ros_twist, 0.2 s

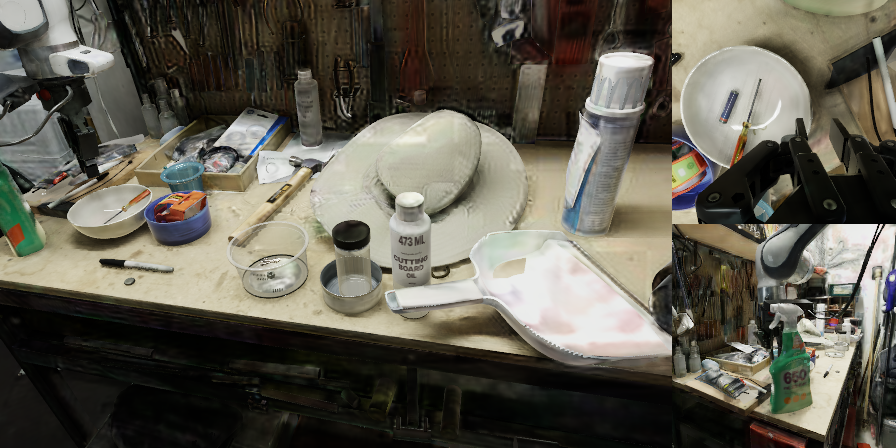R 576 38 98, -7 3 -100, 54 84 -2, 28. Camera -25 -627 449, 79 27 -56, 27 -96 -8

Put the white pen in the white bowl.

twist: {linear: {x: 0.080, y: 0.102, z: 0.017}, angular: {x: 0.05, y: 0.09, z: 0.42}}
gripper: {position: 0.028}
